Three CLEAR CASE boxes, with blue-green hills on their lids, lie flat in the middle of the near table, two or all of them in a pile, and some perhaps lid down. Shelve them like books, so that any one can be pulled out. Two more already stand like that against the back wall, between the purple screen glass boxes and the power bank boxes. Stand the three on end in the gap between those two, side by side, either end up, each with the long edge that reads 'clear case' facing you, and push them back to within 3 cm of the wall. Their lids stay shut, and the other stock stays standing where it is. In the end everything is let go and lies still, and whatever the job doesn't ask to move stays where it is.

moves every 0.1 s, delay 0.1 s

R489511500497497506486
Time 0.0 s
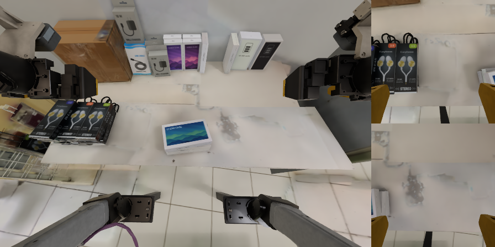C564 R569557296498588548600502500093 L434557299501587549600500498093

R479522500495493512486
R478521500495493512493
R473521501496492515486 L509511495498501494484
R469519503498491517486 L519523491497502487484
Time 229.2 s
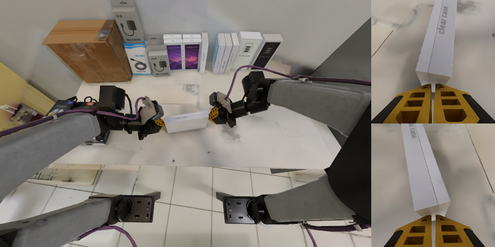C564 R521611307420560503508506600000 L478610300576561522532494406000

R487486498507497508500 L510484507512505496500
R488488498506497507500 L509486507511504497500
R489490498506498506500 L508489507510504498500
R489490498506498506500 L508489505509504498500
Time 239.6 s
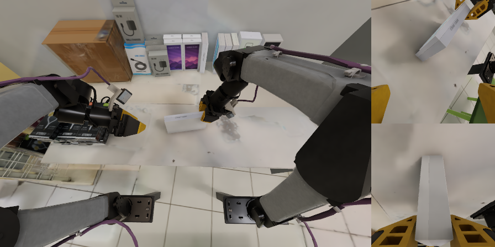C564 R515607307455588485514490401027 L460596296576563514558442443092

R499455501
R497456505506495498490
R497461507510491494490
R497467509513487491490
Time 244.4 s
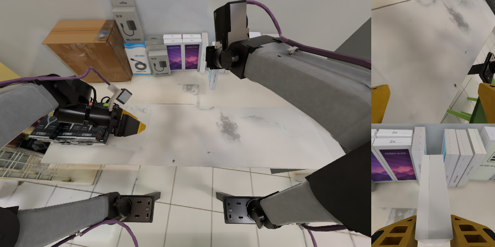C564 R529580358505558581600496497027 L460596296576563514558442443092

R498502525510501503490
R497502524510501503490
R496502524510501503490
R495502523509501503490
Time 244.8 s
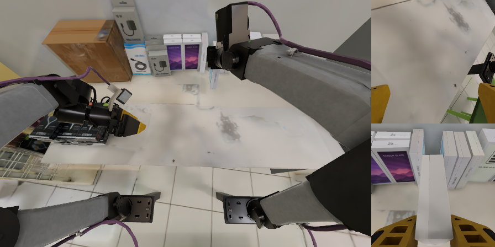C564 R530581358505557582600496497027 L460596296576563514558442443092

R495502522509501503490
R495501522509501503490
R495500522509501503490
R496499520508501503490
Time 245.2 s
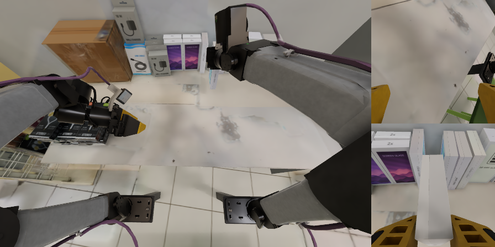C564 R530583360505557582600496497027 L460596296576563514558442443092

R497493516508501503490
R498485512509500503490
R498480510509500504490
R498481508508500503490
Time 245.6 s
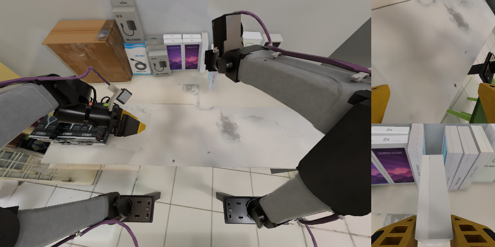C564 R529585363505555583600497496027 L460596296576563514558442443092

R498486505506500502490
R498490502504500502490
R499493501
R499496499
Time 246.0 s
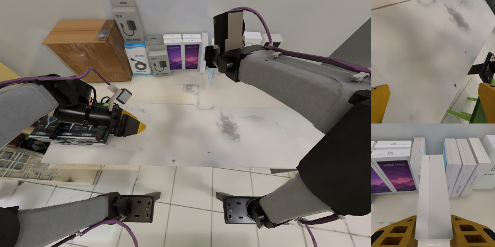C564 R529582364504551586600499496027 L460596296576563514558442443092

R499497499
R499498498
R500498498
R500498498
R499498498
R500498498
R499498499
R500498499
R500497499
R499497499
R503500509
R506502519502500500490
R507505531503499500490
R507508542503499499490
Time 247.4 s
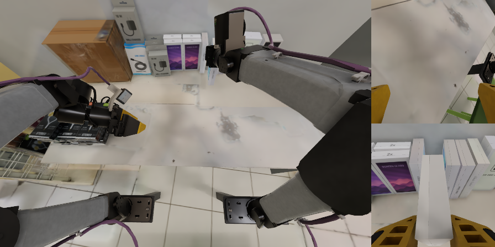C564 R531582366505551586600499494027 L460596296576563514558442443092

R503513550503498499490
R499517549502497499490
R496515536501496499490
R495515529500496499490
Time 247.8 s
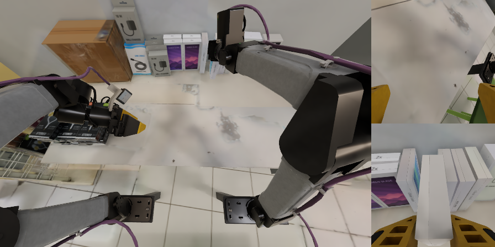C564 R533586378506549587600500493027 L460596296576563514558442443092

R496515525500496499490
R496512522501496499490
R497517518500497499490
R498520514500497499490
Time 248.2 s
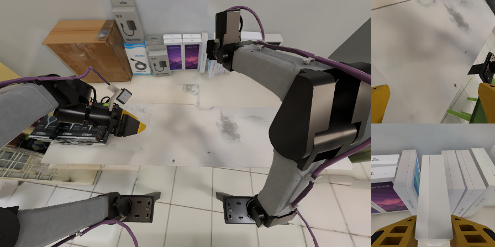C564 R533588382506549587600500493027 L460596296576563514558442443092

R498517513500497499490
R498519512500497499490
R498520511500497499490
R498524510500497498490
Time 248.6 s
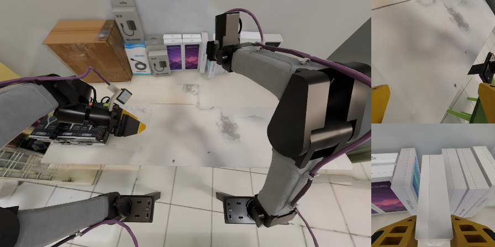C564 R533588383505548588600501494027 L460596296577563514558442443092

R498528509499497498490
R498532508497497498490
R498536507496497498490
R499534506496497498490
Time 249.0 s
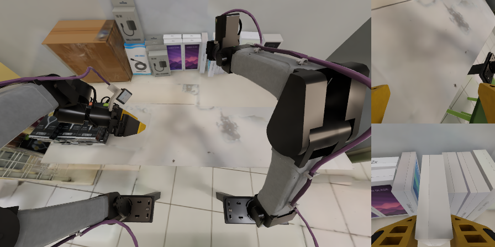C564 R533589383505546589600501494027 L460596296577563514558442443092

R499531506497497498490
R499527506497497498490
R498524507497497498490
R498524507497497498490
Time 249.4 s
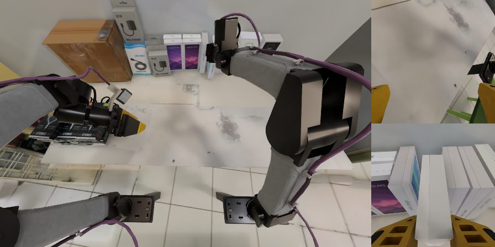C564 R533591383505547588600501494027 L460596296577563514558442443092

R498524506497497498490
R499522505497498498490
R499513503
R499504501
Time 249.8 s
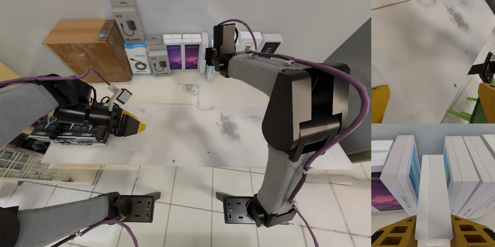C564 R532596385504548588600499496027 L460596296577563514558442443092

R500503500
R500503500
R500503500
R500503500
R501503500
R500503500
R500502500
R500502500
R500502500
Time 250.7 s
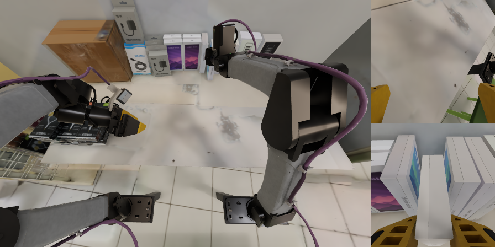C564 R532596385504548588600499496027 L460596296577563514558442443092

R500502499
R501502499
R500502499
R500503499
R500503499
R500503499499500500534
R500503499499500500534
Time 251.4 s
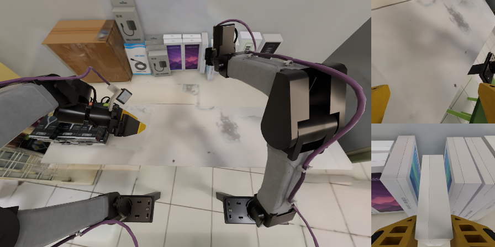C564 R532595386504546589600499496045 L460596296577563514558442443092

R501504498499500500528
R501512495496500500500
R502516493494500499500
R502516493495500499500
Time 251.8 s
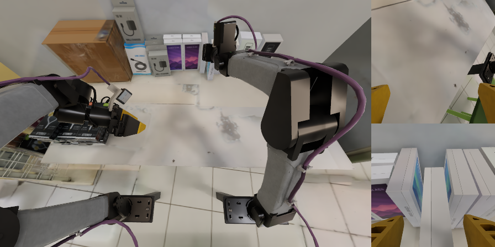C564 R532593387504544590600500496059 L460596296577563514558442443092

R501516493495500499500
R501515481495500499500
R500511471496500499500
R499501463
R496477464504500501500
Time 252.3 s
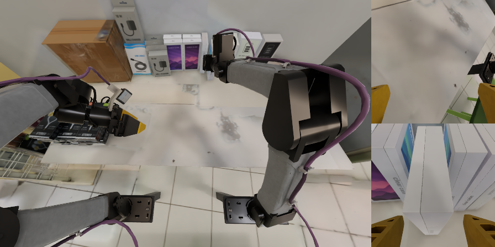C564 R534607378505556583600496496059 L460596296577563514558442443092

R494466471511500503487
R491469476513500503487
R490491487514500503481
R492509496514501502488
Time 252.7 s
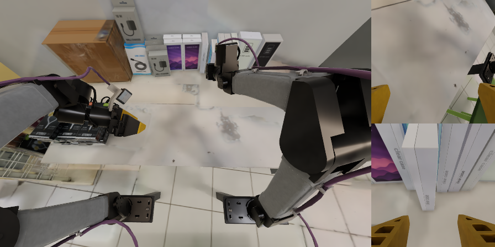C564 R534605368504552585600498497041 L460596296577563514558442443092

R494510502513502502494
R494516510514502501474
R493525515513502501474
R494521512510501500487
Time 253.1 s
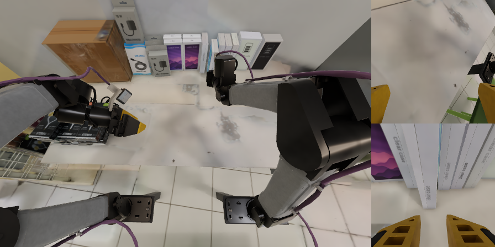C564 R534614370504544590600500496009 L460596296577563514558442443092

R495517515508501500500
R496506520507501500500
R496500527508501500500
R496497530507501500500
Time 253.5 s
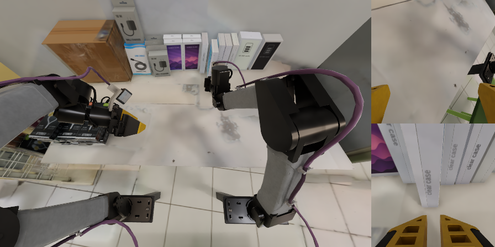C564 R533621373504543590600500496009 L460596296577563514558442443092

R497494529506500500500
R499492527505500499500
R500494526504500499500
R500498524
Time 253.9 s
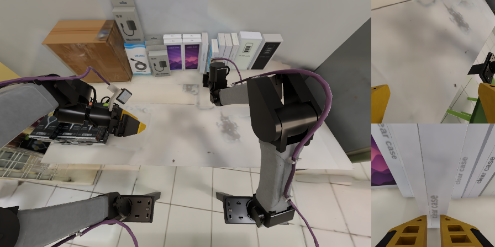C564 R532620381504538592600501495009 L460596296577563514558442443092

R500501525
R501503524
R502505524
R502507523
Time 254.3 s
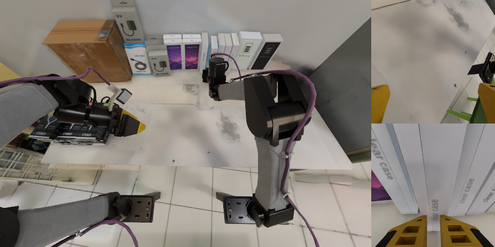C564 R533619388504536593600501495009 L460596296577563514558442443092

R501508516
R501509509497499498500
R500504489497499498500
R499499475497499498500
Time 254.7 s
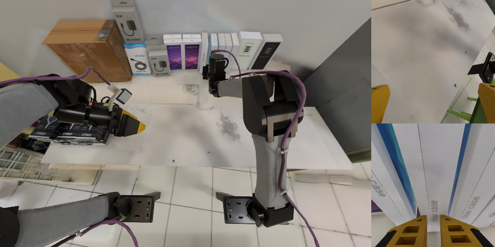C564 R533619391505536593600501494009 L460596296577563514558442443092

R499487461497499498521
R496459457501499500521
R493427461506499501535
R490429477508499502525
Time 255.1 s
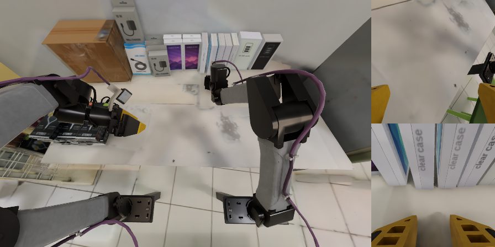C564 R536621376505546589600498495041 L460596296577563514558442443092

R488436474505499501513
R491450468500500500522
R494455458495501499522
R495442461496501500528
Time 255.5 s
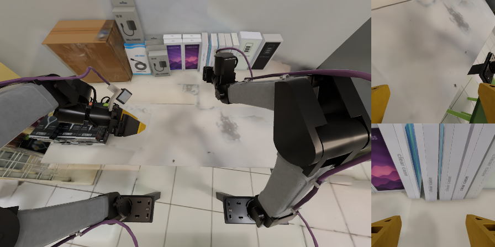C564 R533601367503543590600499497080 L460596296577563514558442443092

R496433466497502500517
R497452476498502500509
R498474486498502500500
R497490493
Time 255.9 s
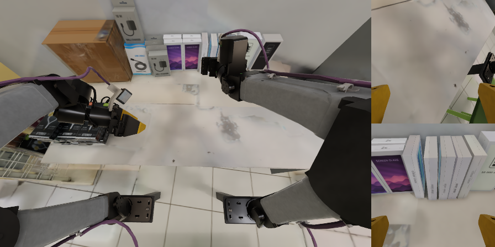C564 R533588362503543590600500497092 L460596296577563514558442443092

R497494495
R496490497
R496488498
R496487499
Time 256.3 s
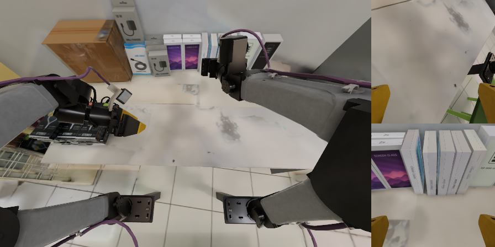C564 R533590360504546589600499496092 L460596296577563514558442443092

R498486500
R499486501
R500489500
R500492500
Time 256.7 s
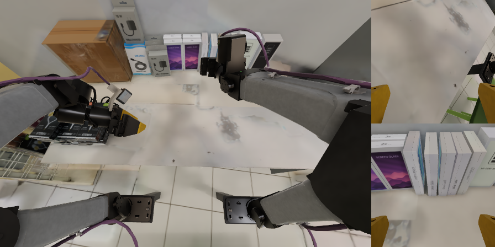C564 R532587360504545589600499495092 L460596296577563514558442443092

R499496500
hold
hold
hold
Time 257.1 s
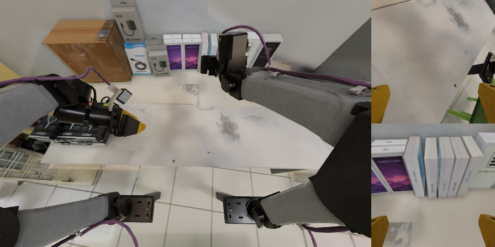C564 R532586360504544590600500495092 L460596296577563514558442443092

hold
hold
hold
hold
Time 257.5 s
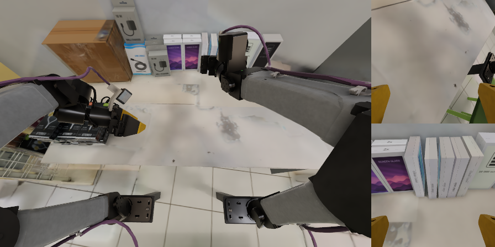C564 R532586360504544590600500495092 L460596296577563514558442443092

hold
hold
hold
hold
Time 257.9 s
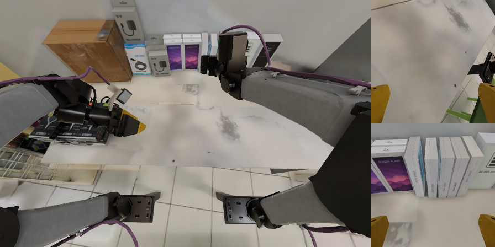C564 R532586360504544590600500495092 L460596296577563514558442443092

hold
hold
hold
hold
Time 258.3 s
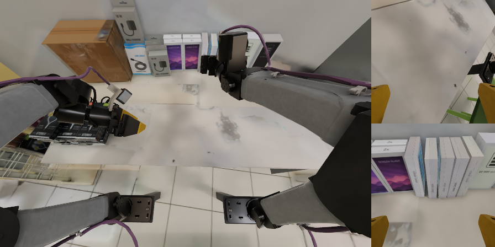C564 R532586360504544590600500495092 L460596296577563514558442443092

done
